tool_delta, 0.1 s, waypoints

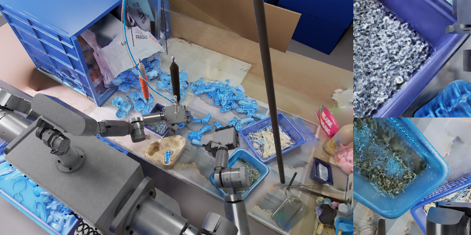R 216 1036 549, 28 95 -14, -60 6 -80, 81, tips -59 -47 147, -84 -141 146, -59 -159 143, -6 -90 64. L -9 1171 781, -21 97 8, 69 9 71, 62, tips -57 74 134, -73 153 129, -41 158 128, -11 105 32. Camera 1211, -1 82 58, 100 1 0

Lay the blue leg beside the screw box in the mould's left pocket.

R500500501499501500502t500500500i501501500m501501500r500500500 L498498485499501501499t501499500i500499500m500500500
